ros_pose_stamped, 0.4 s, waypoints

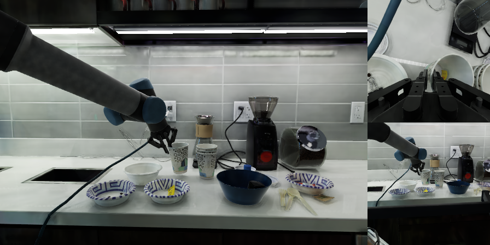R 718 338 123, 45 14 -88, 85 -37 37, 9. Camera 340 -415 319, 51 85 -10, 86 -51 0
pose: {position: {x: 0.7183, y: 0.3385, z: 0.1229}, orientation: {x: 0.796, y: 0.555, z: 0.230, w: 0.073}}
gripper: {position: 0.0094}

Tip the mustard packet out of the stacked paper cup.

pose: {position: {x: 0.7243, y: 0.3259, z: 0.1229}, orientation: {x: 0.879, y: 0.412, z: 0.214, w: 0.112}}
